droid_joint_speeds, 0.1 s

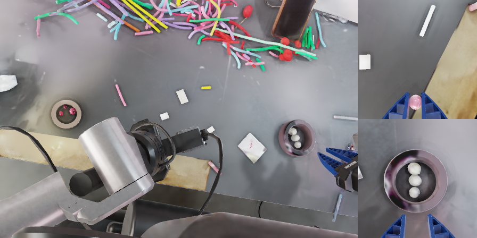R joints 17 -79 22 -121 126 -29 89, 252 -321 97, 38 27 -88, 57 -82 0, 22. L joints 6 37 -42 -126 -160 -63 -78, 198 68 53, 24 -40 -88, -86 -51 0, 11. Camera 100 233 855, 20 -23 -95, 16 -95 27

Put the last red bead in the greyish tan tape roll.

[0.00, 0.00, 0.00, -0.01, 0.01, -0.02, 0.00, 0.78, 0.23, 0.25, 0.21, -0.30, 0.05, 0.00, -0.12, 0.95]
